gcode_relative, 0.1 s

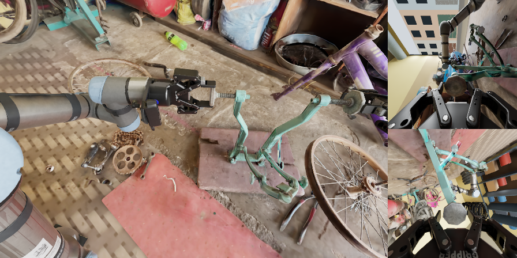R 592 -277 405, -26 97 1, -89 -24 38, 76. L 498 74 407, 27 -96 -1, -2 0 -100, 69. Camera 152 4 751, 54 19 -82, 33 -94 -1

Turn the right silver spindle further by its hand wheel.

T1 G91 G1 X0.0 Y0.0 Z0.0 A2.4 B-9.1 C-0.2 S76.0
T2 G91 G1 X0.0 Y0.0 Z0.0 A-2.7 B9.8 C-0.2 S68.8
